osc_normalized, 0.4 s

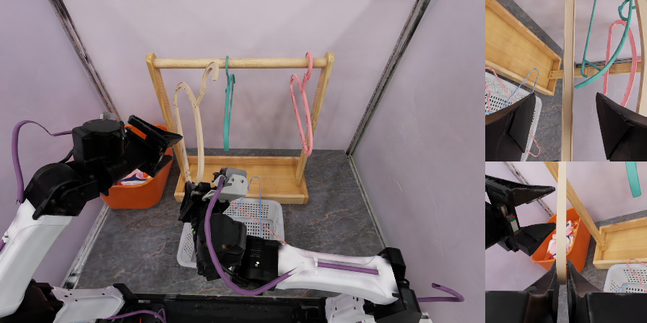R 184 66 446, 95 29 7, 28 -79 -55, 7. L 297 141 455, 92 -20 -34, 19 -52 83, 68. Camera -116 -66 849, 68 4 -73, 4 -100 -2

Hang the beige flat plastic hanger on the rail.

[0.000, 0.000, -0.005, -0.007, 0.001, -0.002, 1.00, -0.012, 0.043, 0.033, -0.021, -0.006, 0.022, -0.60]
